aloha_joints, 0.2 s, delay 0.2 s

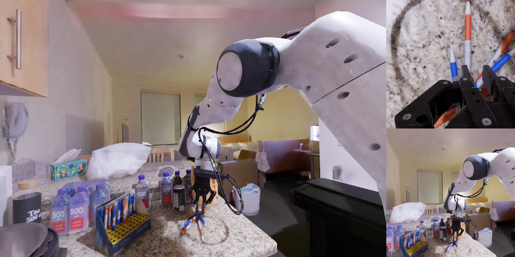R joints 9 30 -31 -110 33 119 -3, 550 -145 59, -10 29 -95, 61 77 17, 23. Camera 113 326 417, 70 -71 1, -71 -70 -2
[0.155, 0.517, -0.543, -1.918, 0.572, 2.077, -0.050, 0.27]

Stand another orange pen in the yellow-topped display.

[0.151, 0.552, -0.519, -1.939, 0.610, 2.146, -0.072, 0.27]
